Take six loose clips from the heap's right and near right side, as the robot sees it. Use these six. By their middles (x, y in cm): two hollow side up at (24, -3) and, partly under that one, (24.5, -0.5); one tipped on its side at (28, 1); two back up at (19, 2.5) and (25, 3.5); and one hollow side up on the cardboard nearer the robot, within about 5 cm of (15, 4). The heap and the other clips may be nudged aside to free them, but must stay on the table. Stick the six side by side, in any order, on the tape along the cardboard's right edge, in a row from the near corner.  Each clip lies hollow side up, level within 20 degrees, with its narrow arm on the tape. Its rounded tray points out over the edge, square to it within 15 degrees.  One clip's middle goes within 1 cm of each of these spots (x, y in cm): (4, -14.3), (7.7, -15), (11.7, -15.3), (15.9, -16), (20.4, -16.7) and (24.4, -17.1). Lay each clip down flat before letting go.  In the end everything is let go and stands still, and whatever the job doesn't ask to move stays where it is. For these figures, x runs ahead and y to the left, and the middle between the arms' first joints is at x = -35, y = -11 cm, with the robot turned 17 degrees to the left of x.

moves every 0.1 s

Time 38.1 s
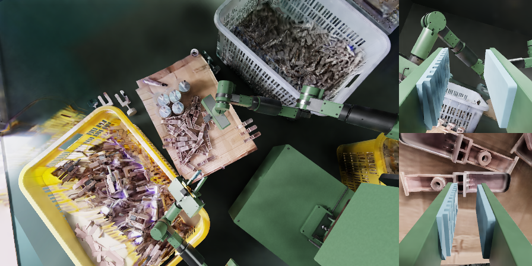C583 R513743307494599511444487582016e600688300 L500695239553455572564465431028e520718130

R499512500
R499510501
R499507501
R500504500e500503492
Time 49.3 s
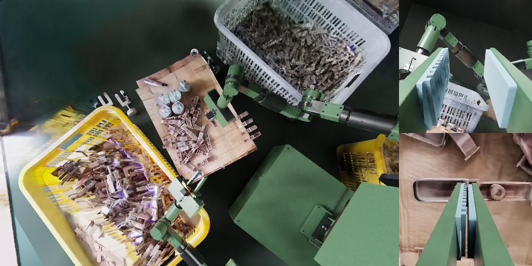C583 R515736303485598486440502580002e603692299 L500695239553455572564465431028e520718130

R528500515501464500499
R529502516501463499499
R529501516501463499499
R529501515501463500499
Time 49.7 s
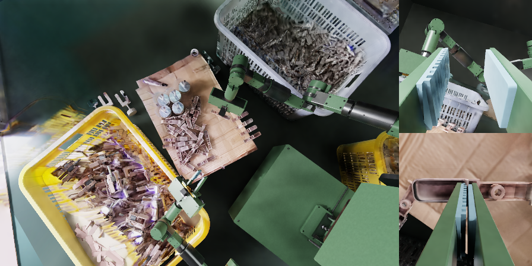C583 R527736309495598482406502535002e608692308 L500695239553455572564465431028e520718130

R529501516501463500499
R529501516501463500499
R528501516501463500499
R527504515501466500499
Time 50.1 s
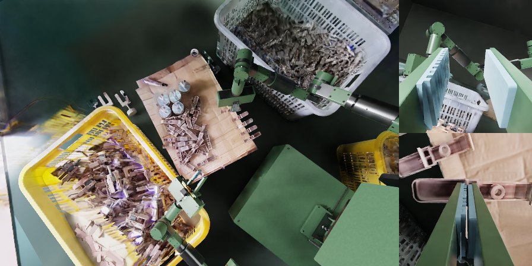C583 R539737315504598483402501478002e613692317 L500695239553455572564465431028e520718130

R525507514501468500499
R517514509501479500499
R509519505501490499499
R504517502500496499499
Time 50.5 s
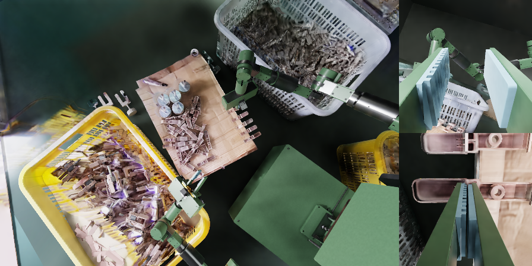C583 R546742318510599486412502453002e618693320 L500695239553455572564465431028e520718130

R501514501
R501508500
R501503500
hold
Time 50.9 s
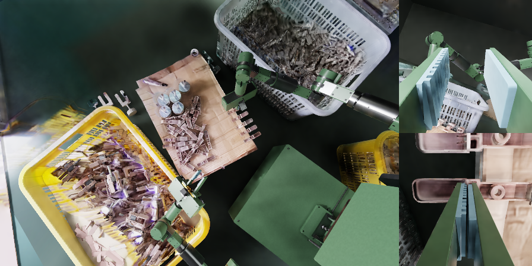C583 R546745318510598486412502453002e618694320 L500695239553455572564465431028e520718130

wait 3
R500501501
R501501501
R501502501
R500503501
